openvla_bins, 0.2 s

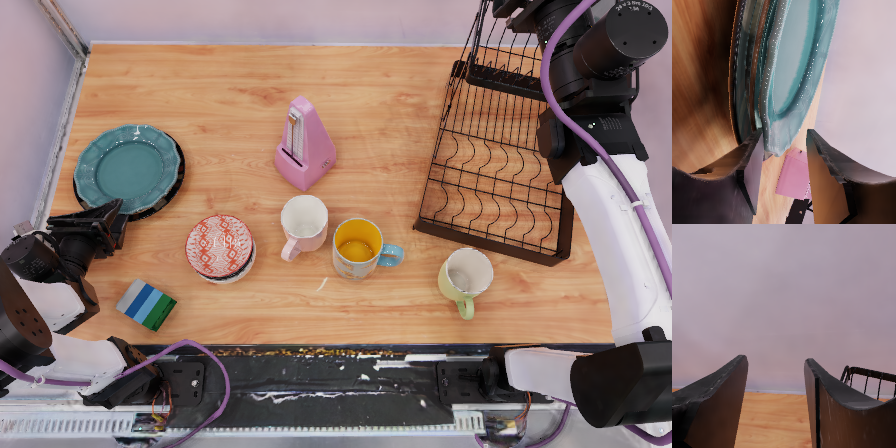R 228 -320 537, -16 -98 14, 94 -11 31, 40. L -417 -27 829, -3 -72 69, 1 -69 -72, 31. Camera 819, 2 -37 -93

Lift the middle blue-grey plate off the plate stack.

103 140 125 120 88 96 120 128 128 128 128 128 128 89
